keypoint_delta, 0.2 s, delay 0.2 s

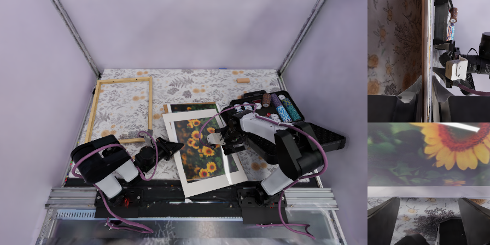R 228 837 370, -8 100 -1, -28 -1 96, 82. L -30 780 339, 64 23 73, 26 -96 8, 10. Camera 854, -1 86 51, 100 2 0

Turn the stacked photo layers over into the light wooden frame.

R501513486495487468493509476 L497503499490513505495493506
